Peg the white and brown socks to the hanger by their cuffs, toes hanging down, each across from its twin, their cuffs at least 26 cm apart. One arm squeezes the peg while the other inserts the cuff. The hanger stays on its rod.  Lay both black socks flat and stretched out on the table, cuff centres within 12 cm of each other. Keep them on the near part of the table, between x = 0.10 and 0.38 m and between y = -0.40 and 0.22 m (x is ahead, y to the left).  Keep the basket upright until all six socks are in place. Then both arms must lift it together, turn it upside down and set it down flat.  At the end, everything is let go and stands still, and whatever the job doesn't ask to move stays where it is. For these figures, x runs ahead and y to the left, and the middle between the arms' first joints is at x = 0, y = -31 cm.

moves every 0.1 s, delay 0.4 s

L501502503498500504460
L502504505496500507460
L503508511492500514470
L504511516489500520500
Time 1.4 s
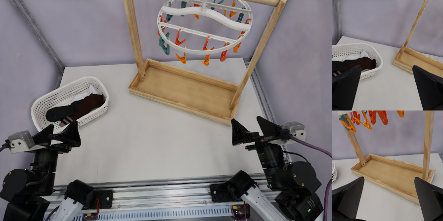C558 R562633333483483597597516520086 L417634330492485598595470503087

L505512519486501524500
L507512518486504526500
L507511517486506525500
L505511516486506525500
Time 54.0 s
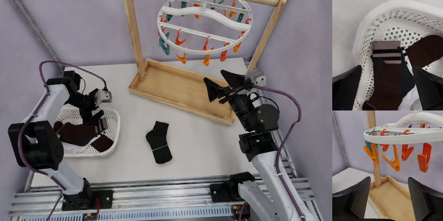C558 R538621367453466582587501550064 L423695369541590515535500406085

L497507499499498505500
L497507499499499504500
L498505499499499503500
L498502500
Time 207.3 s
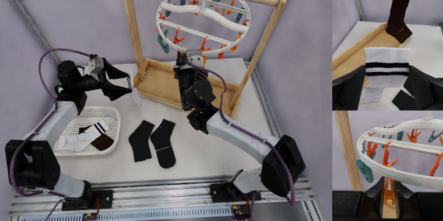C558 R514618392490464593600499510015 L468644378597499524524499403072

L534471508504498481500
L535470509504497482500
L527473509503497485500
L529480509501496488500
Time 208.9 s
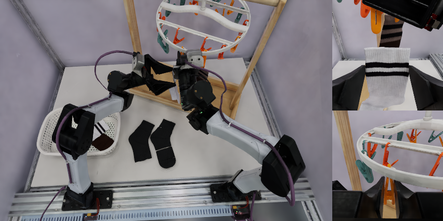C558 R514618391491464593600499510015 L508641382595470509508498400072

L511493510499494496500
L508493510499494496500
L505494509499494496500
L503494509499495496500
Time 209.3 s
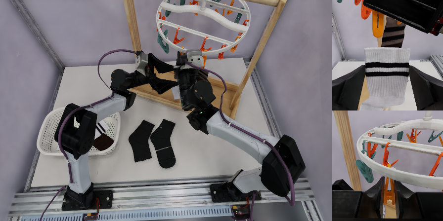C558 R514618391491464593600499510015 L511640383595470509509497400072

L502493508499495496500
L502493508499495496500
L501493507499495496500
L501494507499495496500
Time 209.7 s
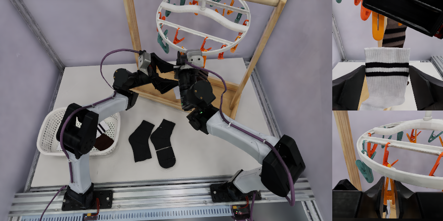C558 R514618391491464593600499510015 L513640383595470509509497400072

L501495505499496497500
L500496503500498498500
L500497501
hold
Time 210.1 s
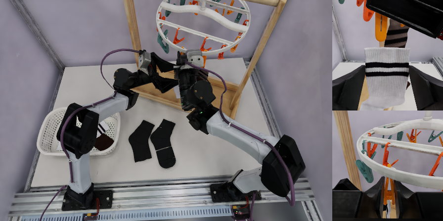C558 R514618392491464593600499510015 L513640384595469511510497401072

hold
hold
hold
hold
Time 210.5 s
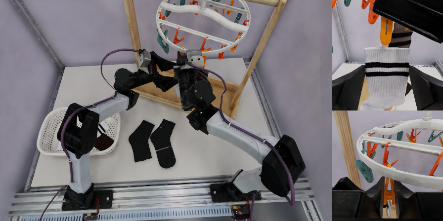C558 R514618391491464593600499510015 L514639386593467514514496401072

hold
hold
hold
hold
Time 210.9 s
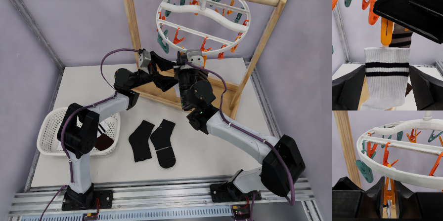C558 R514618391491464593600499510015 L514638386593467514514496401072

L500499500
L500498500
L499495500
L499493501
L499495501
L499494501
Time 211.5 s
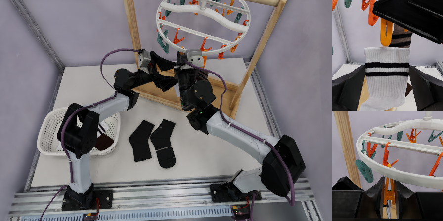C558 R514618391491464593600499510015 L514638386593467514514496401072

L499495501
L499496501498500502500
L499494501
L498493501
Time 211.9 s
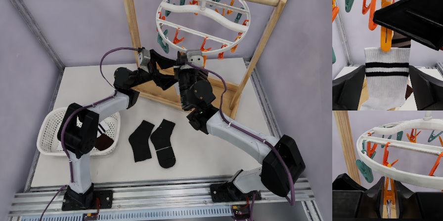C558 R514618391491464593600499510015 L514636386593465514514498401072

L498492501
L497493500
L497494499
L497496499
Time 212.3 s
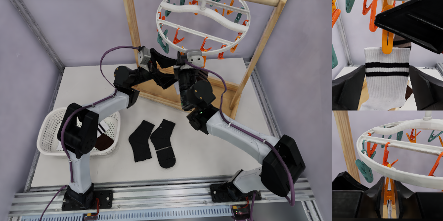C558 R514618392491464593600499510015 L514635386593466514514498401072

L498495499
L498495498
L498494498
L498494497
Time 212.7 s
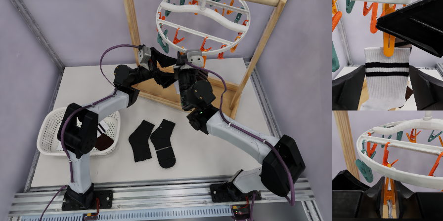C558 R514618392491464593600499510015 L514635387593466514514497401072

L498493497
L497492497
L498492497
L498495499
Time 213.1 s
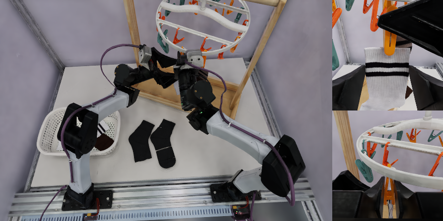C558 R514618392491464593600499510015 L514635387594468514514495401072

hold
hold
hold
hold
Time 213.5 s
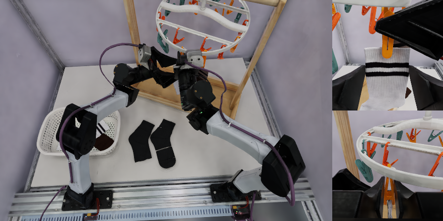C558 R514618392491464593600499510015 L514633386594467514513496401072

R500500500500500500532
R500500500500500500532
R500500500500500500529
R504495501
R506492501502501503500
R505492501502501503500
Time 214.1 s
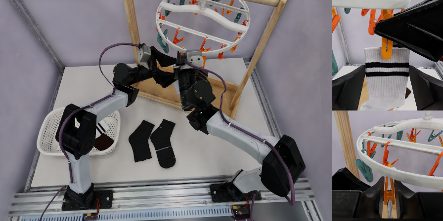C558 R513619391490465593599498510030 L514633386594467513513496401072

R505492501502501503500
R504492500502501503500
R503492500502501503500
R503492500502501502500
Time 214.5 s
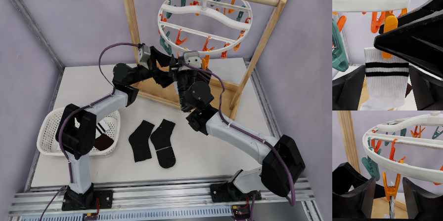C558 R512620391489467594599497511046 L514633386594467514513496401072

R503493500502501502500
R503494500
R502495500
R501496500
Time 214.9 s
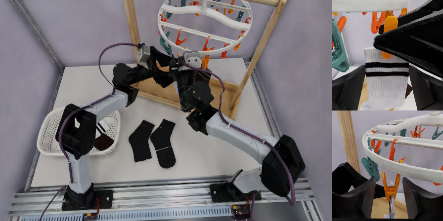C558 R512620391489466593599497511046 L514633386593467513513497401072

R501497500
R501498500
hold
hold
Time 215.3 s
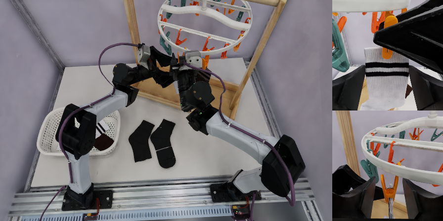C558 R513619391489465593599498511046 L514633386593467513513497401072

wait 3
R500502495500499500506 L501501500499500500515
R500504489500498500506 L501501501499500500515
R501507478500497499505 L501502501499500500512
R502510467500496499500 L500502501
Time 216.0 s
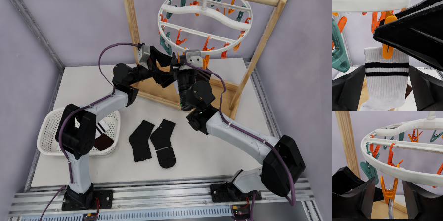C558 R513618391490465593599499510046 L514633386593467513513497401072

R502514459499496499500 L494505500
R500516457499496498500 L487506499
R503509467501498496500 L474509498
R508501477503499494500 L463514495
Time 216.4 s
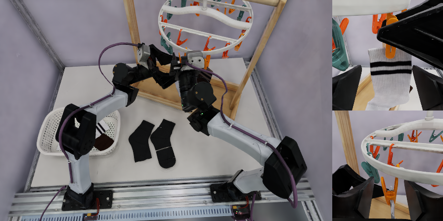C558 R514618389490464593599499510051 L514632386593467513513497401085

R513486490507501492500 L462512489498501503500
R515478497509501491500 L465503482500502505500
R514472502511500489500 L471493475502502505500
R508478503508500490500 L481489475503503504500
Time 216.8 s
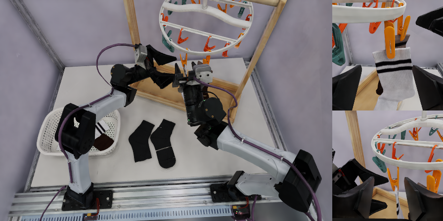C558 R515617377487462592599502515051 L511633387593466515515497401085

R507470499510499490500 L482496476501501508500
R507466496511498489500 L482505478499500511500
R512462497512499488500 L478513478496498515500
R515459496513500486500 L475512476496496517500
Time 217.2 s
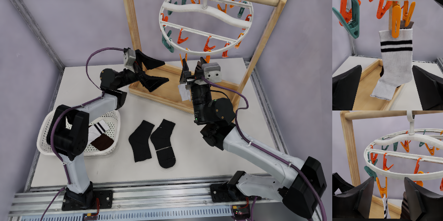C558 R523609376489455589599498511051 L499638387593470519518494402085

R513460495513500484500 L475514475496495519500
R508468496511500483500 L478518476495496519500
R508470495511501481500 L476524476493495521500
R507471495511502479500 L473530476491494523500
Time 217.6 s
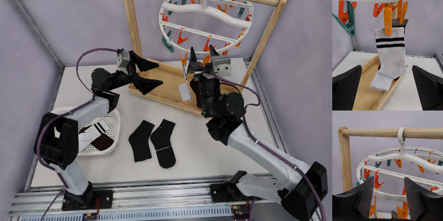C558 R528597376489445583599493509051 L494637383595476522521495402085

R504478496508502481500 L477532479490495520500
R505477495509502480500 L473533477490494521500
R505478494509503478500 L469534477489493522500
R507479496510505474500 L461536478489492524500
